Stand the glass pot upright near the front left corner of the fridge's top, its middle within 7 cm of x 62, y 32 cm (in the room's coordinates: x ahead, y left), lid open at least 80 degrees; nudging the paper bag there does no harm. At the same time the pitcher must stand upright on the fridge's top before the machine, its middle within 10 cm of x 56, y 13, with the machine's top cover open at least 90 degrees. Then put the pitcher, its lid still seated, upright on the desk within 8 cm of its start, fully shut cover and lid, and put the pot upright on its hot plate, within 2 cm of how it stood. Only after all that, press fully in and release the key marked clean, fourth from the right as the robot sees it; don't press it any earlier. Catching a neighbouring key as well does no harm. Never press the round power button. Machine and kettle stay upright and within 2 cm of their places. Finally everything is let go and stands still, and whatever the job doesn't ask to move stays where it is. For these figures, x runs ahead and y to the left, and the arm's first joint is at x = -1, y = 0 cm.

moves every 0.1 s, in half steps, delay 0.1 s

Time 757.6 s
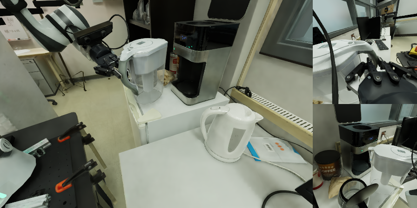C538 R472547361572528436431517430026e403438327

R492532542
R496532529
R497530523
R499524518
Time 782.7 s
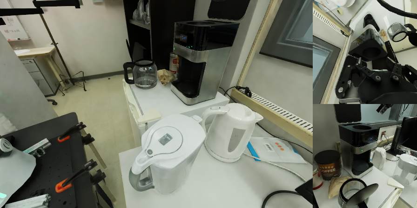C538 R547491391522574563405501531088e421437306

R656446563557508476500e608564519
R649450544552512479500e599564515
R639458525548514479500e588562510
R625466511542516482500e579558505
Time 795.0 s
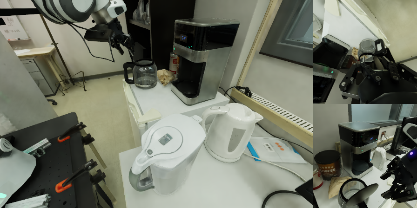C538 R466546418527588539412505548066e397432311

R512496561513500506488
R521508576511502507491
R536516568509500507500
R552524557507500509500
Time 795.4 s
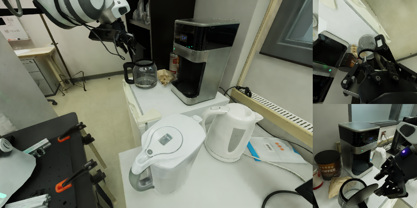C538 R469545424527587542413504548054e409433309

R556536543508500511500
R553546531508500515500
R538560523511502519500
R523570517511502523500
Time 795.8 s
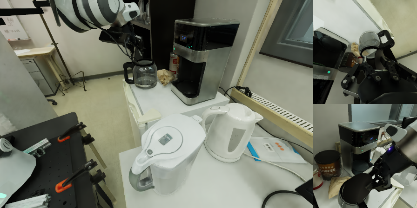C538 R477548426524587543413500549054e419437310

R511566509513502520500
R504558501515504518500
R496538484510510515500
R486524470504516512500
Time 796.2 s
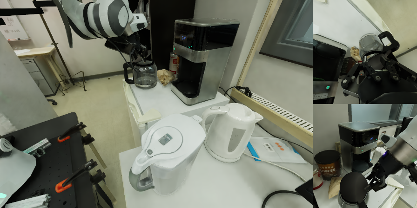C538 R480557424517587545416490553054e427440309

R459508477495528507500
R436494493488538504500
R420484505484546500504
R415474512479550497500
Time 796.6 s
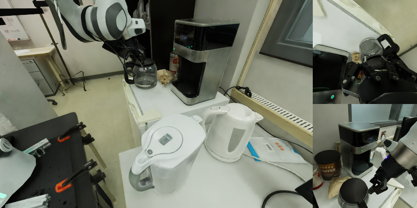C538 R475560422518589541423487562054e425440310

R423472513483548490505
R437478513486548484500
R454488515495542478500
R464500519503536475500
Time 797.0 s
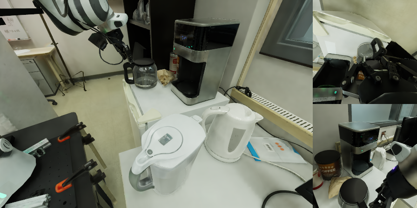C538 R461556425531592526440497580060e411436316

R473510522510530470500
R477518525513526466500
R480522531519522461500
R479526537523520460500
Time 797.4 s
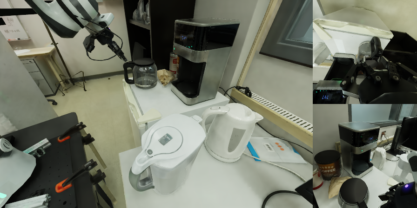C538 R457556427549583525452503588060e408436318

R481532541523518462500
R483538541523518464500
R493544539520522469500
R499550536517524473500
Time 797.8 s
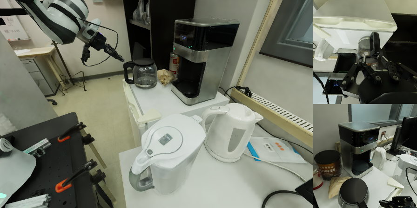C538 R455557429566570526461503592060e407437323

R501550534513522480500
R504550532510520486500
R508548529507516491500
R510546527505516493500
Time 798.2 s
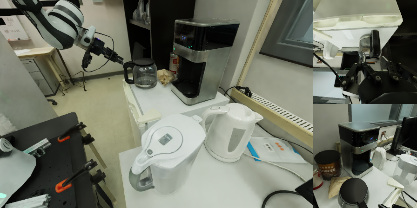C538 R455560431577560519475502597060e409441330

R509546523505516495500
R507546521505516495500
R503546520504512497500
R499542518502508500500
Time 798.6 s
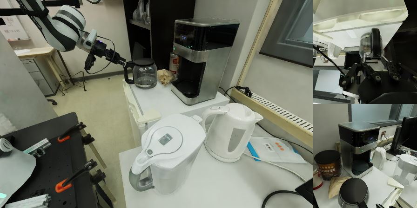C538 R458562432581557514483501598060e411444335

R494536515
R494532513
R491530511
R491528509
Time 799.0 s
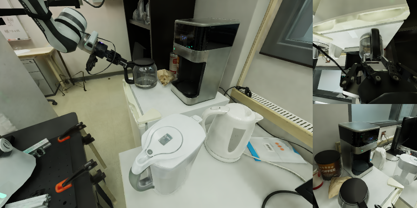C538 R458563432581557513484501599060e412446337

R491526509
R495520507
R499510504
hold
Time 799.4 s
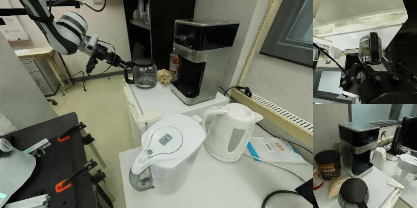C538 R457567433581558512485500599060e412447339

R502496502
R502494500
R500496498
R500496498
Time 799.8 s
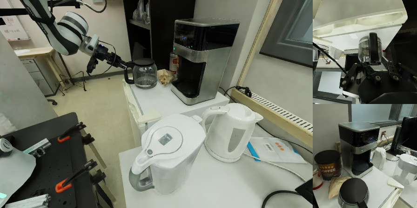C538 R457567434581558512485500599060e413448339

R500496498
R500496498
R500496498
R500496498
R500496498
R512506500
R523514503
R531518504
R527520506
R523524509
R520526513500500502500
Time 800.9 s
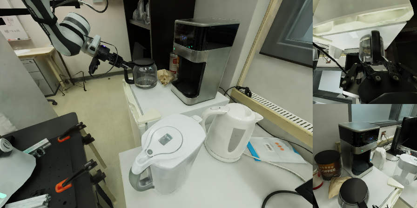C538 R460568433582557511485501599060e413448339

R521528517
R521528517
R521528517
R521528517
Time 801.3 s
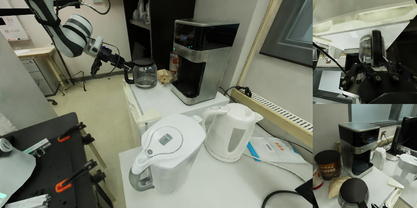C538 R463569433582556511486502599060e414450341

R518524516
R514522514
R510518513
R506516513
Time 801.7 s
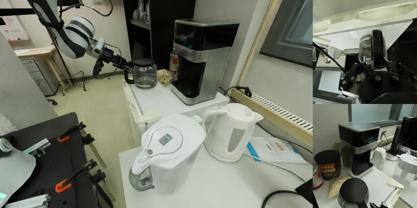C538 R464571434582556510486502599060e415451342

R504516514
R504516514
R504516512
R503514508
R501508506
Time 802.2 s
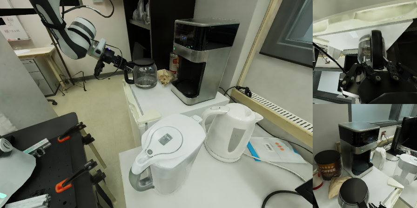C538 R465572435582557511486502599060e416452342

R499502504
hold
R496496501
R498496498
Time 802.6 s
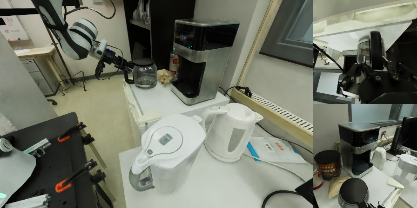C538 R465573436581558512485501599060e417453343

R497496496
R497496496
R497496496
R497496496
R499498496
R499498496
R499498496
R499498496500502500460
R499498496500502500460
R499498496500502500460
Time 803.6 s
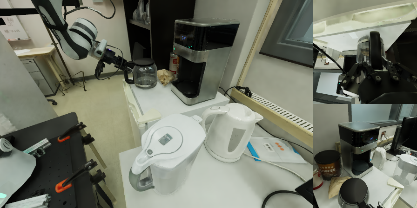C538 R465573436581558512485501599051e417453343

R499498496500502500460
R501498496500502500464
R501498496500502500469
R501498496500502500469
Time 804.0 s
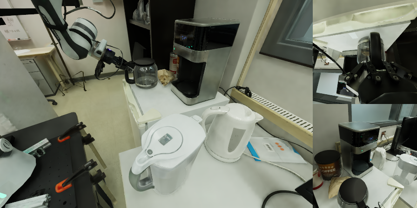C538 R465573436581558512485500599031e417452343

R501498496500502500468
R501498496
R501498496
R501498496
R501498496
R508466483501502494490
R512434472500502488490
R527426450500502488490
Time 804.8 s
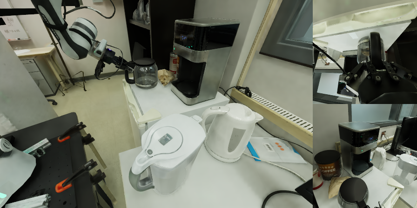C538 R466571435581557511486500599031e416451341

R537428432501504490469
R542438426499504494470
R548446423501504496470
R548448427502504498490
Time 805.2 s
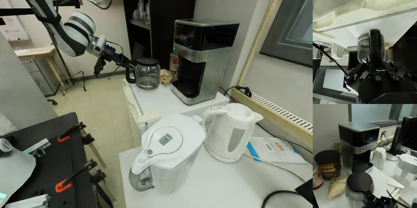C538 R471565424583555507491501600030e414446335

R546452435502504498490
R548454435502510498490
R550456437501514496490
R540462452501512496490
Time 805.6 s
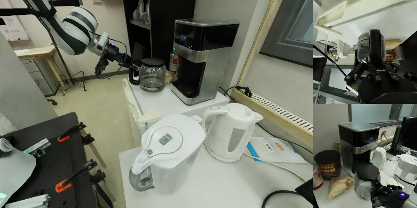C538 R479561412584555501498501600030e413442329

R541466458501518496490
R539472462501520496490
R542472466501522496490
R533472479501516494490
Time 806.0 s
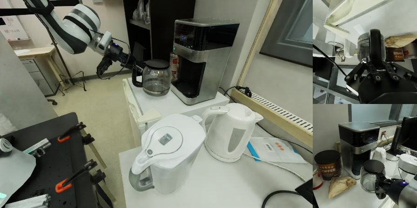C538 R484561403583556492509501600030e413440326

R533472487501514494490
R529472494501512492490
R530472496501512492490
R530472500499512492490
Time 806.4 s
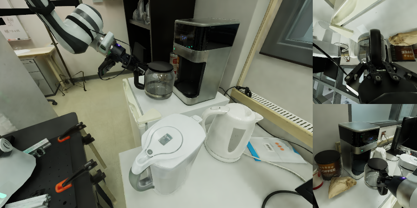C538 R487560398582556485517501599030e414440326

R529474504499510494490
R529474506499508494490
R527478508499508494490
R527478506499508494490
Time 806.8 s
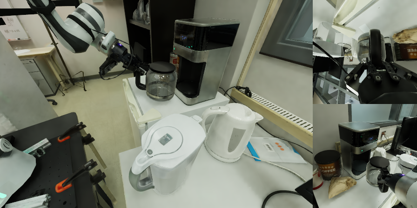C538 R489560395581555481523500597030e414440325

R524480511499506494490
R520482515499504494490
R519482520
R517482522
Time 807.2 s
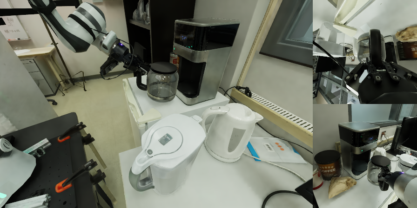C538 R490559394581555479525500597030e414440325

R517482524
R515484524
R513486522
R509492519
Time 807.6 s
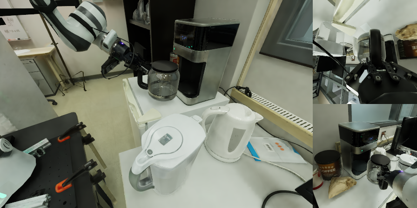C538 R492558395581554478527499596030e414440326

R504498514
R501500508
hold
hold
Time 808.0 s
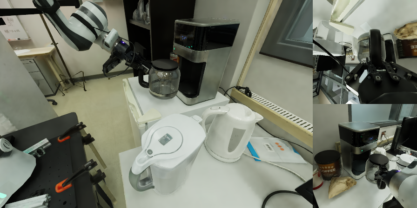C538 R492557397582553478526500596030e415441327

hold
R502496498
R502496498
R502496498
hold
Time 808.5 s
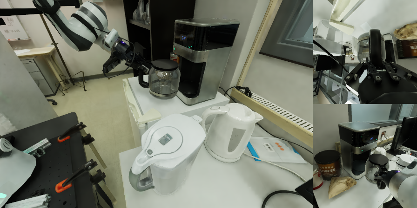C538 R492557397582553478526500597030e415441327

R499498496
R499498496
R499498496
R525496507497500492490
R551494519496500484490
R575498530496500486490
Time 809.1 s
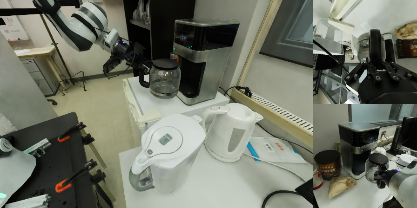C538 R495556397584550478525501597030e416442328

R587510543499502492490
R590520550
R592524552
R594522554
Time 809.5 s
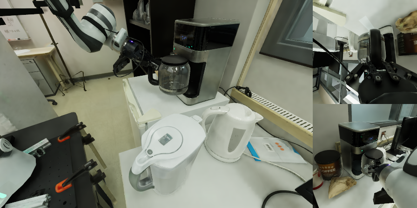C538 R506555401586546477525500597030e421446331

R596520553
R573520542
R566522539
R558522538
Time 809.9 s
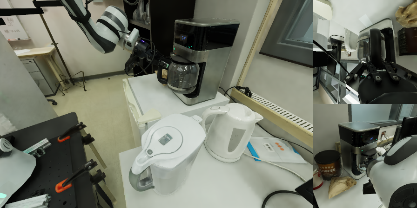C538 R516556405586546476526501596030e426451334

R556522537
R549520534
R543522530
R538524529
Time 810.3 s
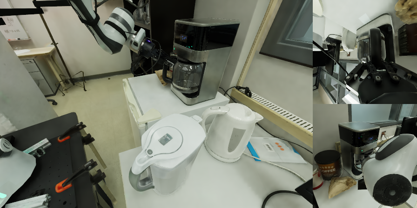C538 R523556408586545476527501596030e429455336

R534524528503496504490
R530524526503496504490
R530522524503496504490
R527522522503496504490
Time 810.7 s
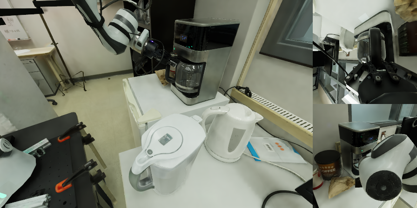C538 R526557410586545476527501596030e431457338

R529522522503496504490
R523520519503496506490
R519520518503496506490
R514518516503496506490
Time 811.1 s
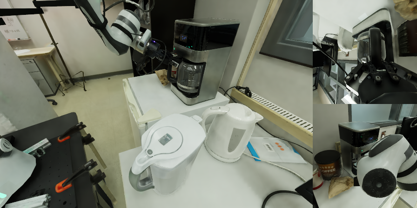C538 R529557411586545476527501596030e432458338

R510518515
R508518513
R508518513
R508516511
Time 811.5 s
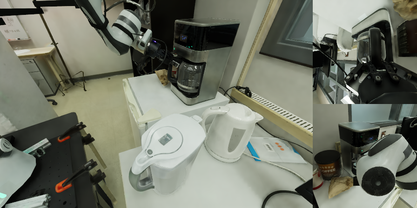C538 R529558412586546477526500597030e433459338

R507514507
R503512504
R498510502
R496510501
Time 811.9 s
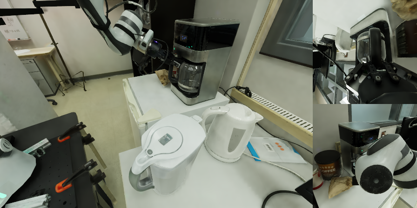C538 R531558413586547478525500597030e433460339

R496510501
R496510501
R496510501
R496510501
R496510501
R496510501
R496510501
R496510501500500502518
R498510498500500502518
R498508498500500500518
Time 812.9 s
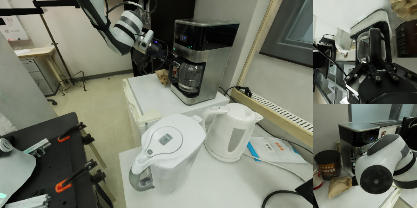C538 R530559413585547478525500597033e434460339

R501500496500502498511
R503492495
R503486495
R501488496
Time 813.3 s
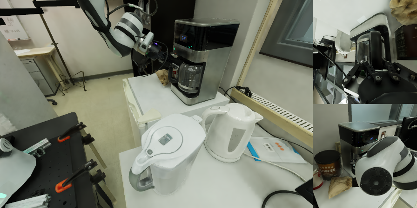C538 R530561413585548478524500597048e434461339

R499490496
R497492494
R497492494
R497492494
R497494496
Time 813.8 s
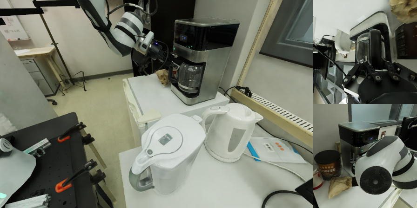C538 R531560413585547478525500597048e434460339

R456470506
R416446518
R382426510501500508488
R360416493503500520488
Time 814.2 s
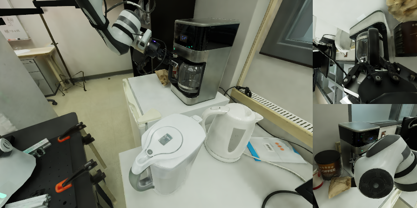C538 R525555417586546479525499597044e430457337

R382414452504494532472
R412416417504486542480
R466434398504478542474
R507452390501472536484
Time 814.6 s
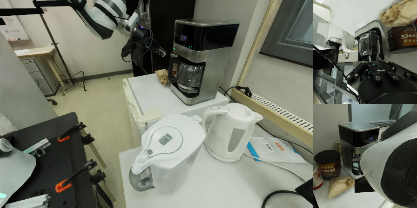C538 R511543413579559483521499598014e422446329

R526468397500470530493
R514488429501476522500
R507496449501480520492
R503496463500480518492
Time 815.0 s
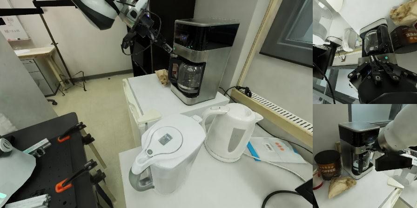C538 R518538400574566492510501599006e417438317

R504494469500482518493
R508492471502482516500
R509492475502486512500
R505492479504488512500
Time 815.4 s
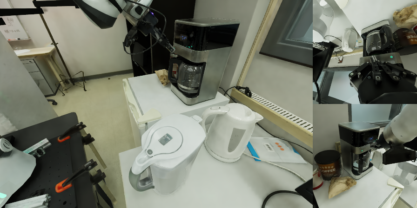C538 R521537396571570497503502600000e416436313

R502494484503488510500
R500494486503488510500
R500494486501490510500
R500494484501490510500
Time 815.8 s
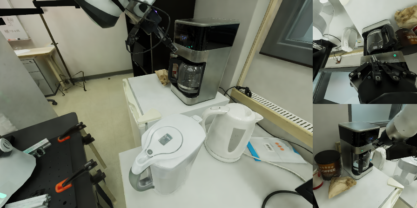C538 R523536393569572499499501600000e415436311

R498496488503492508500
R495496493503492506500
R492498497503494506500
R490498499503494506500
